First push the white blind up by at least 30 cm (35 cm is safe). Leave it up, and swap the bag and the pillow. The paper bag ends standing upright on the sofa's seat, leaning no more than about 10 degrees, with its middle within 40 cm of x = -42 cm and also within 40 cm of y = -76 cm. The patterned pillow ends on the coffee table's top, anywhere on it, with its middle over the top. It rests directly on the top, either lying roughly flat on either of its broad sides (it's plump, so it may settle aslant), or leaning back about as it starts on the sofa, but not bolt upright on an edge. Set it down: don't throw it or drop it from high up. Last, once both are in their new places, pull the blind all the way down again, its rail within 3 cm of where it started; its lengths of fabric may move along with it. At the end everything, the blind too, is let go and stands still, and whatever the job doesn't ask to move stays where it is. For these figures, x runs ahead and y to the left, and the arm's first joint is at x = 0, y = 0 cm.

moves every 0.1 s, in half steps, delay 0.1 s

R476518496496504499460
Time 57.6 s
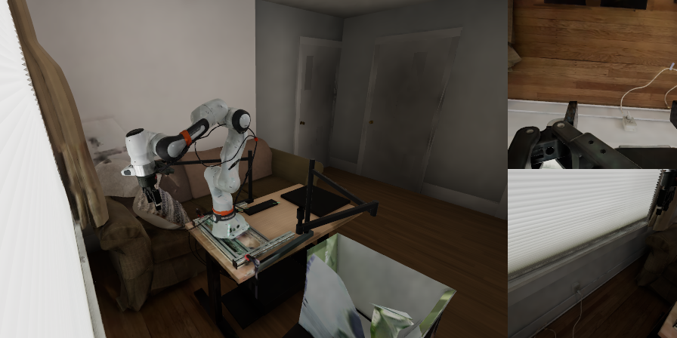C519 R388637493506600507568501427089e470547569

R453534489493510497460
R430550485489514496460
R439546486489512494460
R436550484489514494464
R433548479487514493474
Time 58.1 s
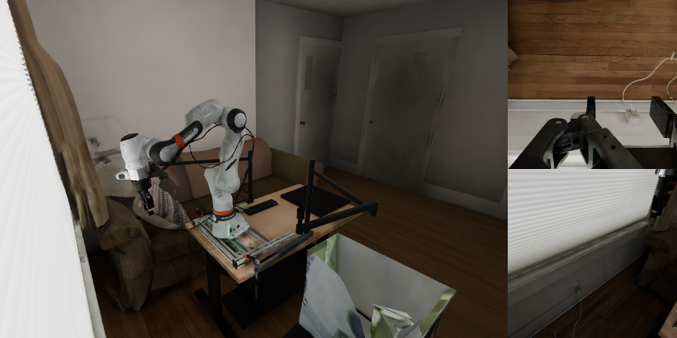C519 R380644492507600503562498422047e464546565

R425548476483514493483
R437536478487510493493
R433540479485512493500
R427542476485512495500
R419548476481514494500
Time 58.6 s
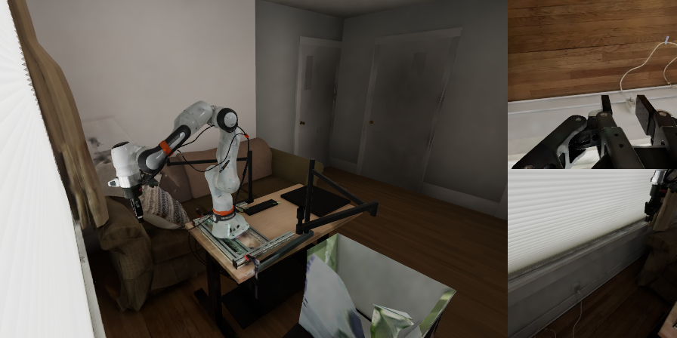C519 R369653490510599494555490417031e454545559

R434538481485510495500
R430542485485512495500
R426544482482514497500
R418550480478514496500
R432542485482510497500
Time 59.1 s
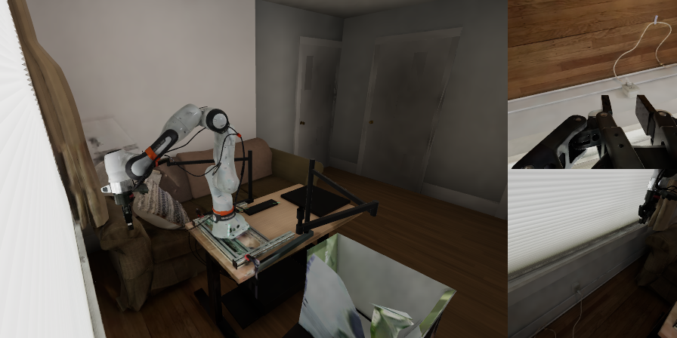C519 R359661488511598484547481414031e445546553

R429546489482512499500
R423548487478514498500
R417552488474516499500
R430542493480512500500
R425546496480514500500
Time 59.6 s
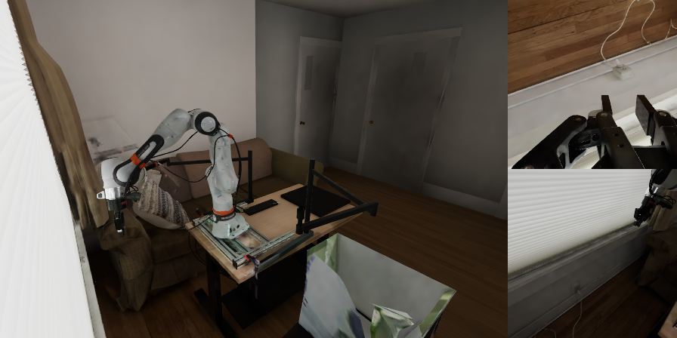C519 R346671486510595470537468413031e434549547

R422548493475516501500
R420548493471516503500
R414554500467518504500
R410558503465522503500
R426548502471518505500
